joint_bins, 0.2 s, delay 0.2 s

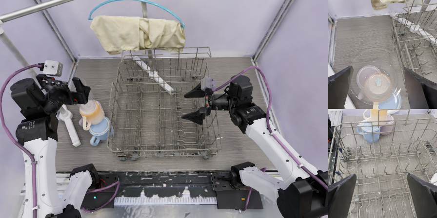R joints 15 62 46 -4 -64 -21, 238 -85 268, 15 98 -14, 99 -15 6, 88. L joints 17 49 56 -25 25 7, 299 327 315, 95 -14 -28, -15 -99 0, 88. Camera -112 -6 856, 50 1 -87, -1 -100 -1

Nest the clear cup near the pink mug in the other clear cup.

128 128 128 128 128 128 255 127 128 135 127 127 127 255
